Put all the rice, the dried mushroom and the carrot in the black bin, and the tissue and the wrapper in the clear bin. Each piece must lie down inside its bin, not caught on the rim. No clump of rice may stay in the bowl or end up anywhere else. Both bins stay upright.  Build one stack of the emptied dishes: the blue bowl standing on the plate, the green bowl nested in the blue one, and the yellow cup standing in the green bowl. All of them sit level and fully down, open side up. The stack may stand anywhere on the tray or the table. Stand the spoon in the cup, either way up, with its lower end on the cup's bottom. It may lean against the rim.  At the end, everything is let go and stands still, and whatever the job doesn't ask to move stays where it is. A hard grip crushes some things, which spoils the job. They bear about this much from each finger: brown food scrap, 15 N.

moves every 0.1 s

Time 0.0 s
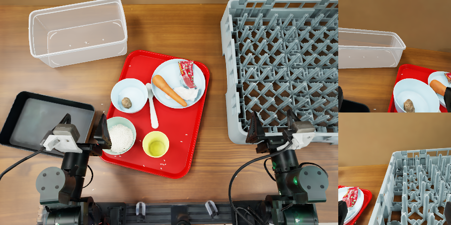C572 R566651302493499600599508507094 L445653298512506599598483489096

L507503505495497498500
L515506510490494497500
L517506515485489495493
L510496517486482494493
L507489520487478494491
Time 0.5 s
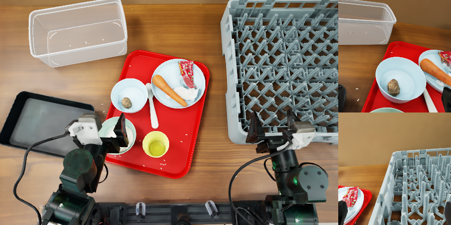C572 R566651302493499600599508507094 L457661301514529595598480492091

L508489521488476493494
L510489522488476491493
L513491522488477490495
L517490523489479489493
L522490524490480488494
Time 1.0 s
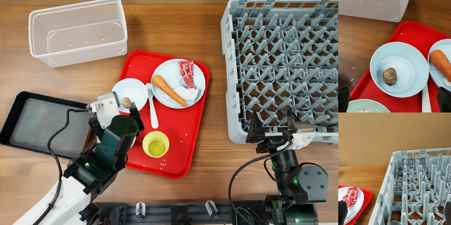C572 R566651302493499600599508507094 L465665307494556583596481519083

L525492524490481488493
L527492525490482487495
L529493525489483487493
L532495525489484487494
L536497524488485487493
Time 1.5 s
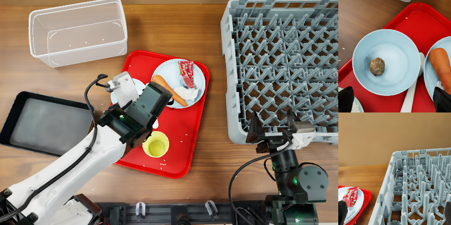C572 R566651302493499600599508507094 L474667313482575564589484544075

L537500523487485487495
L538501523487485487493
L538502523487486487494
L538504522486486487493
L536505522485486487494
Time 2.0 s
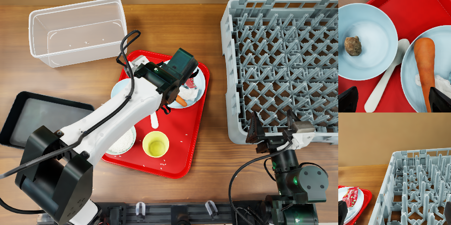C572 R566651302493499600599508507094 L488669320480589540579490561067

L534507521485486488493
L529507519487487489495
L523506516490488491500
L518507513493491492495
L514507512496493494495
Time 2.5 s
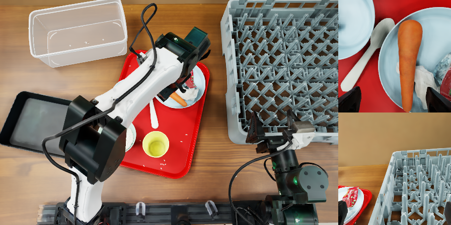C572 R566651302493499600599508507094 L497672325484596521570495572061

L510507510496494495500
L508507509497495497500
L507506510498495497500
L507506509498496497500
L506506509498496497500
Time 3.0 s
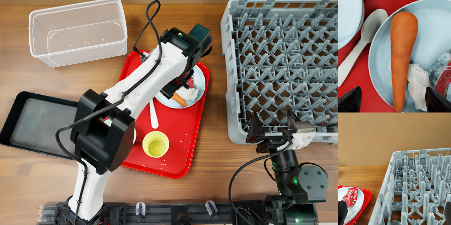C572 R566651302493499600599508507094 L500675327486598516567497574061

L505505508498496498500
L503503507499497499500
L502501506
L501500506
L501500506
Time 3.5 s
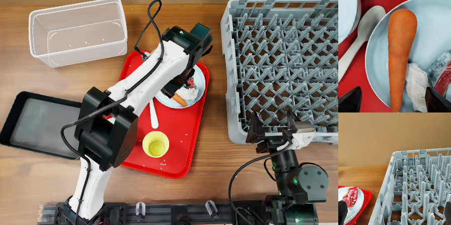C572 R566651302493499600599508507094 L501676327487598514566498575061

L501500506
L501500504
L500501502
hold
hold
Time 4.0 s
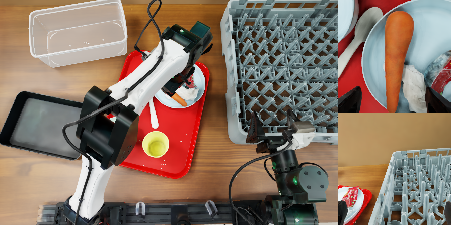C572 R566651302493499600599508507094 L501676328487598514565497576061

L495509508498499501500
L491519514495499503500
L488529511495500503500
L490533504497501502500
L493530499499503501500
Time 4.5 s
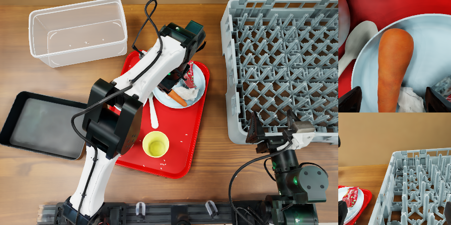C572 R566651302493499600599508507094 L498684333485598511562501579061

L493532494498503502500
L492527494497503502500
L492523494497503502500
L496516497498503502500
L499512498498503502500
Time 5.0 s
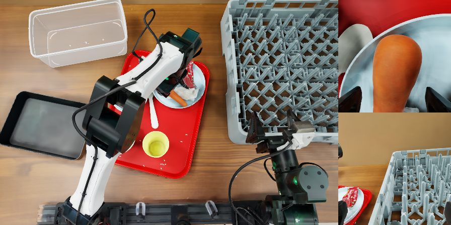C572 R566651302493499600599508507094 L497691333485598510562502578061

L499509497498503501494
L499506497499503501494
L499503498500502500488
L499503498500502501488
L499503497500502501488
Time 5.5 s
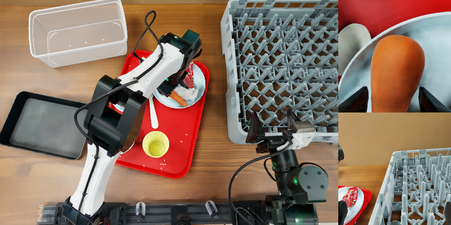C572 R566651302493499600599508507094 L497693333484598510562502578047

L499503497499502501488
L499502497499502501488
L499502497499502501488
L499502497499502501488
L499502497499501501488
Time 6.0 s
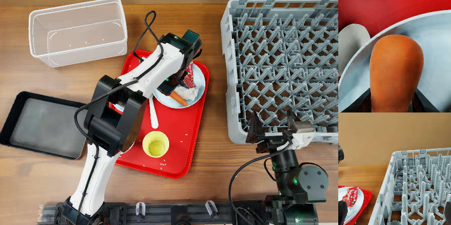C572 R566651302493499600599508507094 L497693333484598510563503578035

L499502497500501501494
L499502497500501501494
L498502498499501501494
L498502498499500501504
L499496500501500500500
L501491502502500499500
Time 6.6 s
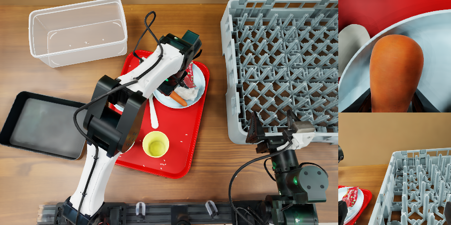C572 R566651302493499600599508507094 L497693333484598510564502577035

L501480503504500498500
L503470506506500496500
L505457509510500494500
L507444512513500492500
L507448512512500493500
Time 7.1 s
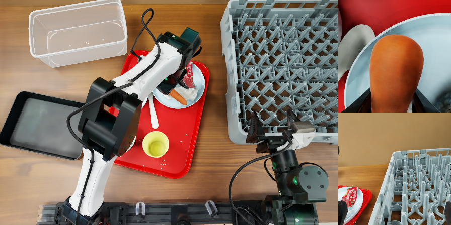C572 R566651302493499600599508507094 L497687333487598514564498577035

L506460510509499494500
L504474508506499496500
L504479507506499497500
L505479507506499497500
L504479507505499497500
L503480507505499497500
